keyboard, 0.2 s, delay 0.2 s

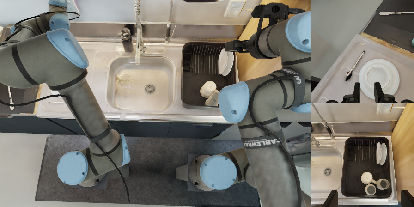R 284 606 385, 0 89 46, 100 1 -3, 88. L -526 976 550, -36 79 -49, -54 25 81, 23. Camera 1204, -1 95 31, 100 1 0

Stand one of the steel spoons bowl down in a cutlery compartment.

L> a23 f10 w7 i2 q6
